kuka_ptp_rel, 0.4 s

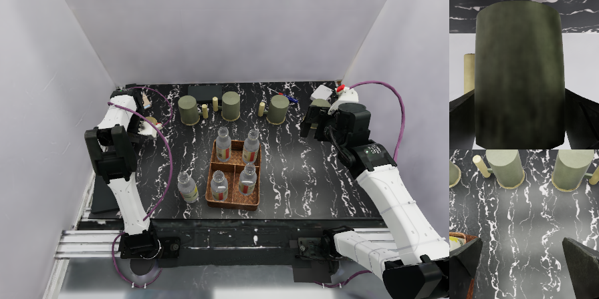R joints 12 63 60 -26 8 12, 343 -249 257, 89 3 -46, -2 -100 -9, 90. L joints 8 124 105 -65 -31 99, 424 490 100, 1 51 -86, -100 -3 -2, 80. Camera -98 44 853, 50 1 -86, 1 -100 -1

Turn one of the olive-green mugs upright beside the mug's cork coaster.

L: PTP_REL {A1 0.10, A2 0.20, A3 -2.97, A4 3.42, A5 0.04, A6 0.60}
L: GRIP(39.0)
